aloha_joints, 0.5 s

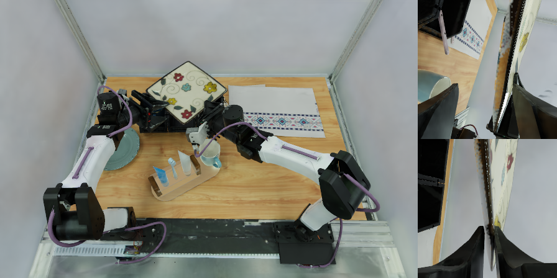R joints 47 90 61 14 2 -89, 366 34 261, 67 69 -27, 19 19 96, 9. L joints 2 72 52 -8 38 -72, 356 185 247, 71 -60 -38, 30 -24 92, 61. Camera -167 10 952, 50 2 -86, 1 -100 -1
[0.034, 1.264, 0.907, -0.133, 0.664, -1.254, 0.73, 0.827, 1.570, 1.070, 0.237, 0.031, -1.554, 0.11]

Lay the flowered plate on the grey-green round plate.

[0.001, 1.335, 0.979, -0.135, 0.688, -1.246, 0.74, 0.825, 1.570, 1.068, 0.254, 0.029, -1.552, 0.00]
